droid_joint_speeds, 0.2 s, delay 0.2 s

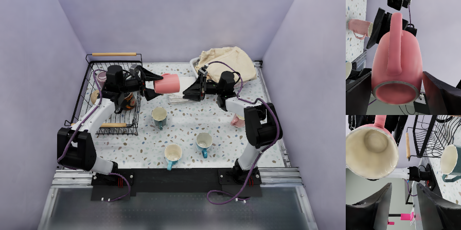R joints 13 100 55 45 -71 80, 328 -45 241, 10 100 0, 16 -2 -99, 42. L joints -13 83 61 5 54 -89, 333 65 300, 36 -92 -17, 27 -8 96, 74. Camera -183 2 957, 49 1 -87, -1 -100 -1

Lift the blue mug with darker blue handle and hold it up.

[0.13, -0.17, 0.11, -0.84, 0.13, -0.89, 0.52, 0.17, 0.07, 0.45, -0.68, -0.22, 0.50, 0.61]
